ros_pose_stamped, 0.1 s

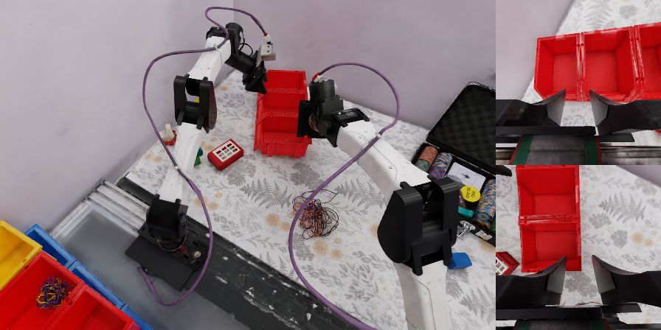R 462 122 105, 68 34 -66, 45 -89 0, 52. L 587 348 101, 45 -71 -55, -89 -44 -15, 53. Camera -118 8 706, 50 29 -81, 50 -86 0
right_pose: {position: {x: 0.4625, y: 0.1223, z: 0.1051}, orientation: {x: -0.885, y: -0.211, z: -0.404, w: 0.095}}
right_gripper: {position: 0.0520}
left_pose: {position: {x: 0.5868, y: 0.3479, z: 0.1011}, orientation: {x: 0.728, y: -0.494, z: 0.436, w: 0.190}}
left_gripper: {position: 0.0528}

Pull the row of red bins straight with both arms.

right_pose: {position: {x: 0.4646, y: 0.1263, z: 0.1098}, orientation: {x: -0.880, y: -0.212, z: -0.413, w: 0.098}}
left_pose: {position: {x: 0.5835, y: 0.3450, z: 0.0976}, orientation: {x: 0.726, y: -0.490, z: 0.436, w: 0.207}}
left_gripper: {position: 0.0524}
